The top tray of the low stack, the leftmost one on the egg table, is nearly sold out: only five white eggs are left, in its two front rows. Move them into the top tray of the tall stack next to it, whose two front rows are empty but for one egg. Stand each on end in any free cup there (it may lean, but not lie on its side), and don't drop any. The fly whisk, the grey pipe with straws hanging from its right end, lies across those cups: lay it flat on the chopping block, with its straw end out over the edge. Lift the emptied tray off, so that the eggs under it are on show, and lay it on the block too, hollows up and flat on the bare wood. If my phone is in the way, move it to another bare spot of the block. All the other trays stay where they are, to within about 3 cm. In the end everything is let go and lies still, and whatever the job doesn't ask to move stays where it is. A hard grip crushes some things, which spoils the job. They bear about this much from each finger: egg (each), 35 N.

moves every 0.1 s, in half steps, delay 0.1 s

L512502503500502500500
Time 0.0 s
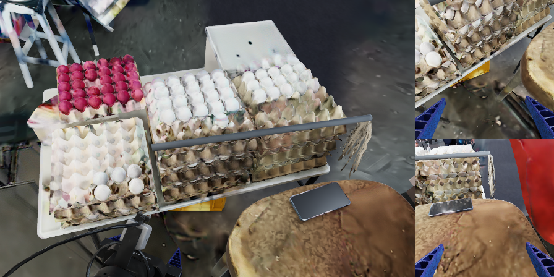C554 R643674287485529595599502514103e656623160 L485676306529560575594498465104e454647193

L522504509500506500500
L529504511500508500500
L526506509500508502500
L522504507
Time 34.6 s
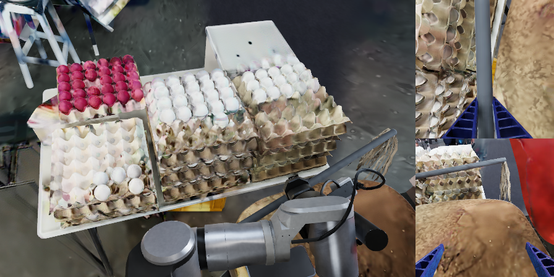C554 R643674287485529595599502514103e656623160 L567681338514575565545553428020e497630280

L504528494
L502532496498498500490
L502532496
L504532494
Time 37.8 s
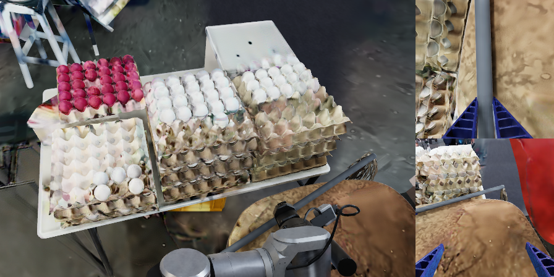C554 R643674287485529595599502514103e656623160 L568712337513576564546553429020e501642273

L502504498
hold
hold
L504500496500500500520
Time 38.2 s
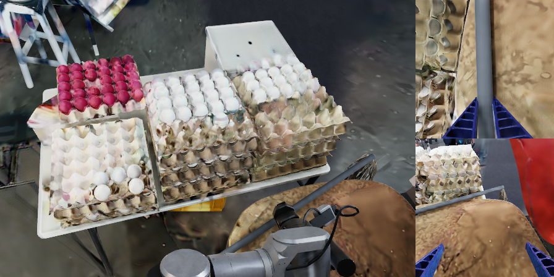C554 R643674287485529595599502514103e656623160 L568712337513576564546553429020e501643273

L504498494500500500520
L504494492500500500515
L507494486
L499474472
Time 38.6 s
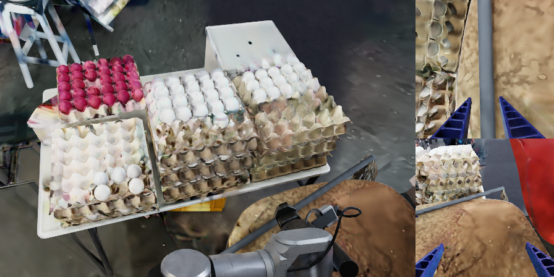C554 R643674287485529595599502514103e656623160 L568711336513575565546553429038e501643273

L494456458
L472448465500492494500
L453450474502484490500
L455470490502486492500
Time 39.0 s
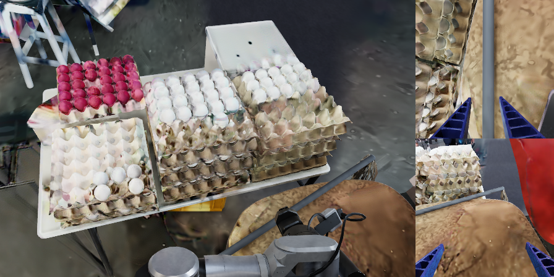C554 R643674287485529595599502514103e656623160 L564702330512575565551552431038e496642273

L472488499500490494500
L472494507500490494500
L470496509502490494500
L474496507502490494500
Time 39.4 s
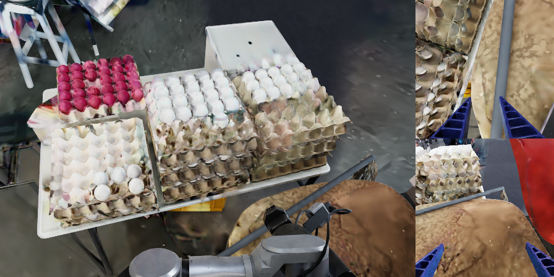C554 R643674287485529595599502514103e656623160 L558699330510574567559550436038e490642272

L476496505500490494505
L474496507500490494505
L470498509500490494500
L470496509500488494500
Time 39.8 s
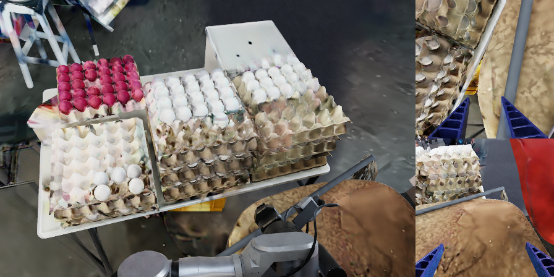C554 R643674287485529595599502514103e656623160 L553698332508573568566547441042e486642271

L476496507502490496500
L476496507502490496500
L470498507500490494500
L468496509500488494500
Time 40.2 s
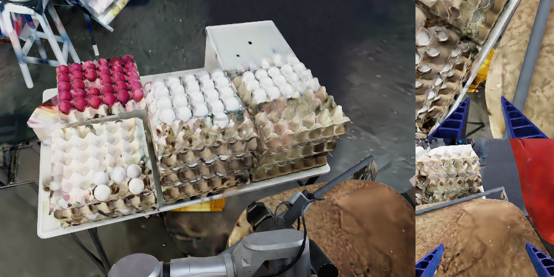C554 R643674287485529595599502514103e656623160 L548697333506572569572545447042e483642270

L472498507500488494500e485510487
L476498505500490494500e487510487
L474498505500490494500
L472496509502490494500
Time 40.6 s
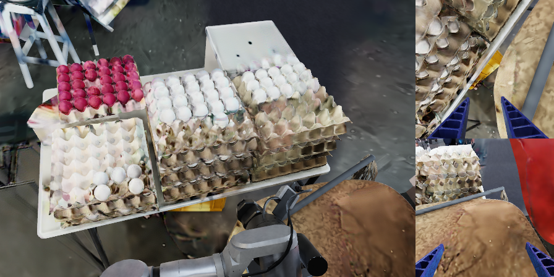C554 R643674287485529595599502514103e656623160 L542696335504572569578541453042e480643268

L472496509502490494500
L472496507500488494500
L476496507500490494500
L474498507500490494505
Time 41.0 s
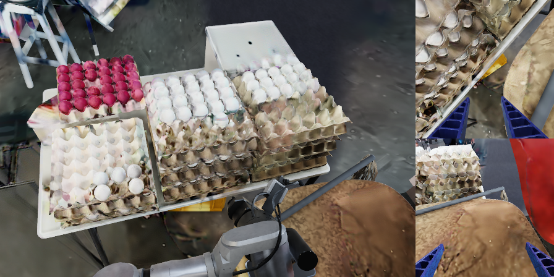C554 R643674287485529595599502514103e656623160 L537695337502571570583538459042e477643267

L472498507500490494505
L472498507502488494500
L472498507502488494500
L476498507500490494500
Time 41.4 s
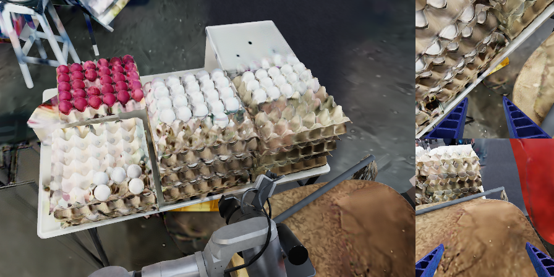C554 R643674287485529595599502514103e656623160 L532694339499570571588535467047e474643266

L474496507500490494500
L472496507500490494500
L472496507500490494500
L472496507500488494500
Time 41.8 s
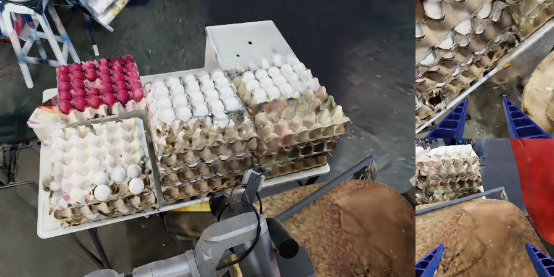C554 R643674287485529595599502514103e656623160 L526693341497570571591531473047e471643265

L476498505500490494500
L474500507500490494500
L472498507502490494500
L470498507502488494500
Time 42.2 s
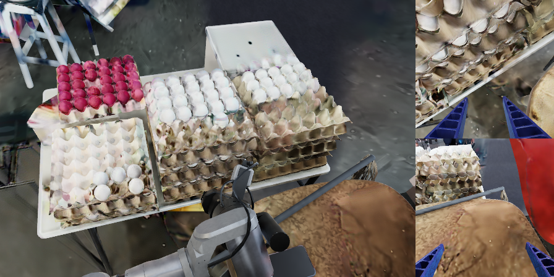C554 R643674287485529595599502514103e656623160 L521693343495570571594527481047e469643263

L472496507500488494500
L476496509500490494500
L472498507500490494505e493508488
L470500507500490494505e493508486
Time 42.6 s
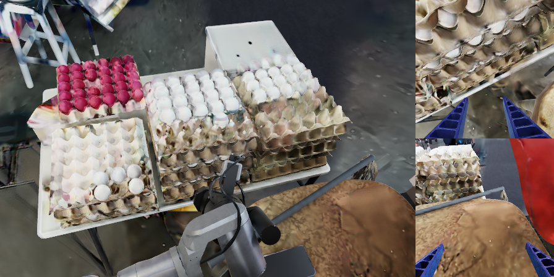C554 R643674287485529595599502514103e656623160 L516691344493570571597522488048e467643262

L472498507502488494500
L470498509502488494500
L472498507500490496500
L472498507500490494500
